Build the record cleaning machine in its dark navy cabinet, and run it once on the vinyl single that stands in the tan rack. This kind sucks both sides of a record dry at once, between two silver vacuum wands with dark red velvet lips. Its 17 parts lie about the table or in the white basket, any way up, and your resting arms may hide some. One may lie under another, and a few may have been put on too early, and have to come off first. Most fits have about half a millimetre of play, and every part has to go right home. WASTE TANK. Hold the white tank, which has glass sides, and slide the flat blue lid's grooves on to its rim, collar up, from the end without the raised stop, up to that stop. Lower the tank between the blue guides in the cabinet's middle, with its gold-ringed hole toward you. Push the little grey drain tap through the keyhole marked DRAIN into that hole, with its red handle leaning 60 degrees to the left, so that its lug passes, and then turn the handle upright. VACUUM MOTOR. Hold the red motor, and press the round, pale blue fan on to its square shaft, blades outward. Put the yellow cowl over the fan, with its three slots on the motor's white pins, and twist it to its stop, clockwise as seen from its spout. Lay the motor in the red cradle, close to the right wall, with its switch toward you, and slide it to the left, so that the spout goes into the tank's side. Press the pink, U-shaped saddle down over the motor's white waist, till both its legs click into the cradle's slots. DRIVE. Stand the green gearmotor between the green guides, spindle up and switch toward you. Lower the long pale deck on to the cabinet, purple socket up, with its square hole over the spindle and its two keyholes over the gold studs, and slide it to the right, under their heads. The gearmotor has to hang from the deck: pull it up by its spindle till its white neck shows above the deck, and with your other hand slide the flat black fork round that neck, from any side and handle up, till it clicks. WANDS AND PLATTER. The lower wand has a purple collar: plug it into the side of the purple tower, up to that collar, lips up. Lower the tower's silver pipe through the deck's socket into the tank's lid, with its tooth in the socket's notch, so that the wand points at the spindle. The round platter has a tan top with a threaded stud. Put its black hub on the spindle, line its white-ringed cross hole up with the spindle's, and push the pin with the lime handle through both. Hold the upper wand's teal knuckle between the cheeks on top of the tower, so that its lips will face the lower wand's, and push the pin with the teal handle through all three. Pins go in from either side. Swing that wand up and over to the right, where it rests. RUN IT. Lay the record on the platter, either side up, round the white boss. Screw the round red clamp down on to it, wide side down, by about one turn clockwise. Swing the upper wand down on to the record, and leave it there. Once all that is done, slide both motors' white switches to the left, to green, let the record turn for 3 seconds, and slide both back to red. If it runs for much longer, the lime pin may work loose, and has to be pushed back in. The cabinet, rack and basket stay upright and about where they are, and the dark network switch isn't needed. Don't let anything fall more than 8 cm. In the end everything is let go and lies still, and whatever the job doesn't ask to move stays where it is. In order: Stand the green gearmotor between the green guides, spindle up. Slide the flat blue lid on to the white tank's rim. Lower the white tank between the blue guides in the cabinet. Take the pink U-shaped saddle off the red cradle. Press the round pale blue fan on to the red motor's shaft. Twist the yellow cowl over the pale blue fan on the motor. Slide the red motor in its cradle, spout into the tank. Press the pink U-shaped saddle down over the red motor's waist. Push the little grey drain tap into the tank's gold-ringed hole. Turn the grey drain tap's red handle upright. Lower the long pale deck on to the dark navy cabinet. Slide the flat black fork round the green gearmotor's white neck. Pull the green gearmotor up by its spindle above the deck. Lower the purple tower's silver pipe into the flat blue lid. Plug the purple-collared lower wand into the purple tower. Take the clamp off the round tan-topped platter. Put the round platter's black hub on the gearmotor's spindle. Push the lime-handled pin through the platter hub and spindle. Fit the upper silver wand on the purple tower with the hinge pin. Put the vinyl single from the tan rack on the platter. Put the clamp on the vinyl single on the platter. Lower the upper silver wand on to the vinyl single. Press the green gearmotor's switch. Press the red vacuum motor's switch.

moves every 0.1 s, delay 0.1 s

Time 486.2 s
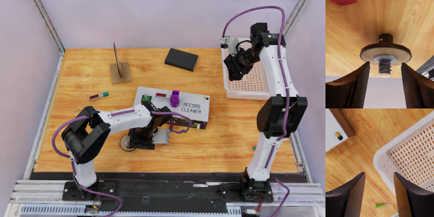C559 R571691406461586532563499578045 L465729346473596500499500400050

hold
L500499501500500500460
L500499501500500500460
L500499501500500500461
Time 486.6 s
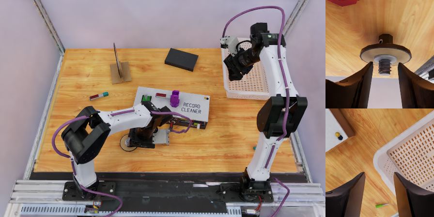C559 R571691406461586532563499578045 L465729346474596500499500400030

L500499501500500500480
L500499501500500500480
L500499501500500500480
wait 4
R498499497504498500500 L499493498500501501490
R495497494508495499500 L497486497499500502490
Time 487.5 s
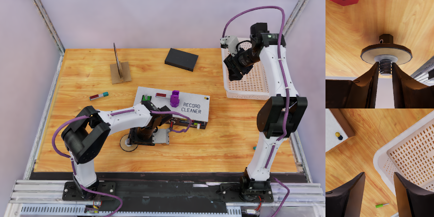C559 R571692406461586532563499578045 L465729346474597500500500400020

R491496476513490498500 L493476497500501502490
R487490463520485498500 L490468496501502501490
R476484455529478498500 L483465496503503501490
R465480455536473498500 L478462498505504500490
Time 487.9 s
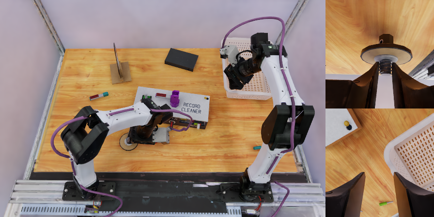C559 R571694398461586533560497580045 L465726346473596499500499400020

R449479465545466500500 L473462499507505500490
R438482472550461500500 L469465500507506502490
R433484479552460501500 L463466498507507504490
R432482482553460502500 L458467495507508506490
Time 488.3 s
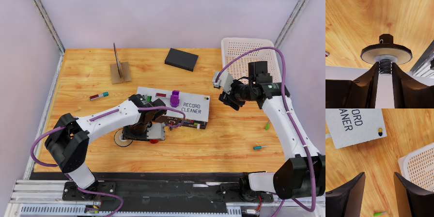C559 R558691376449571549532463587045 L461714347478597507498506400020

R434484486550464503500 L451464493507510507490
R436486488548468504500 L448459494508511507490
R441497494538475505500 L444454495510514506490
R446506500530482505500 L442451497510516506490
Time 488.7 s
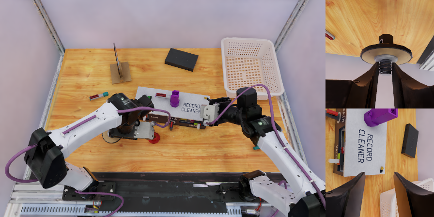C559 R539692367429549551504431572045 L450703346478596516493515401020

R455510506522488506500 L458457505507525507490
R462513509518493505500 L475464514503533508490
R470512510515496505500 L509477531496546511490
R473509509514497505500 L533485544492554511490
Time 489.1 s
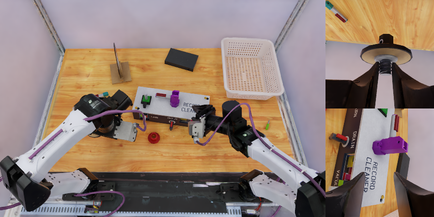C559 R526700364420539546496421561045 L438690347481594527475522406020

R475506509514498506500 L549493552491551510490
R475506508513498506500 L557498554491545508490
R476507507512498505500 L560498555496533504490
R477506506512498505500 L562495556500523501490
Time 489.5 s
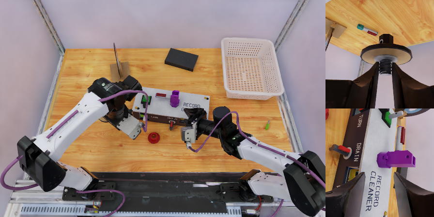C559 R519706365417535545495417555045 L450688361482596523437507423020

R478507505511498505500 L562495554502517500490
R478509504511497505500 L561495552503514499490
R481510502509497504500 L556496547503512499490
R483510501508498503500 L551495542502511499490
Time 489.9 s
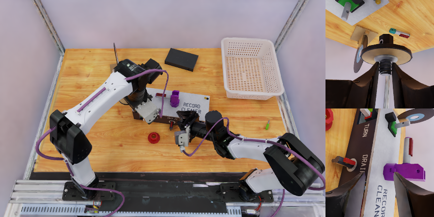C559 R512713365415532543494414551045 L468688380485596525426506434020

R489505500507499503500 L540495531502509500490
R492503500505499502500 L530496521501508500490
R497500500504500501500 L517497508500506501490
R499499500503500501500 L509496500500504501490
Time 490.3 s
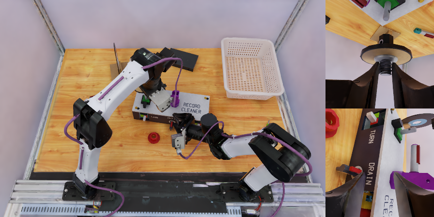C559 R509716365414530542494413550045 L480688392489595528422509438020

R499499500503500501500 L505497496499504501490
R499499500503500501500 L504500495498503501490
R499499500503500501500 L504507496496503503490
R499500499503500501500 L505513497494503504490
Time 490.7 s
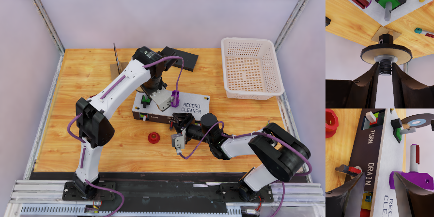C559 R509716365414530542494413549045 L480688392488595527421508439020

L505516499493503504490
R500502499 L505515500494503504490
L504507499496503502490
L503501498499503501490
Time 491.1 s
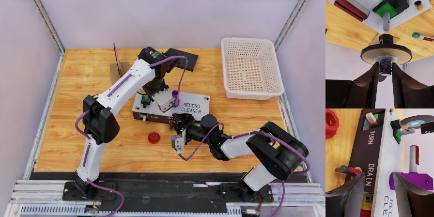C559 R508716365414528542494412547045 L481694392484597521421500439020

L503497497
L503496497
R500502499 L502496498
R500502499 L502496498
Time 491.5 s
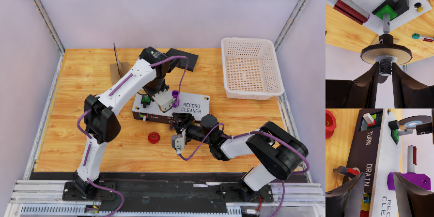C559 R508715365414527542495412546045 L482694392484597520421499439020

R500502499 L501496498
L501496498
L501496498
L501497498
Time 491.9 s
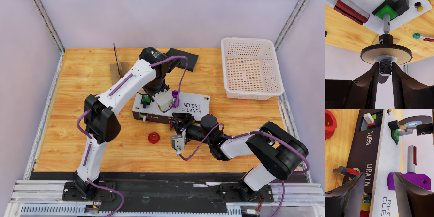C559 R508716365414527542495412546045 L482694392484597520420499440020

L500497498
L500497499
L499497499
L498497499
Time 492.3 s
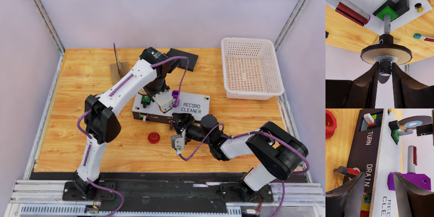C559 R508716365414527542495412546045 L482694392484597520419499441020

L499499500
L500503500
L501505501
L501506501
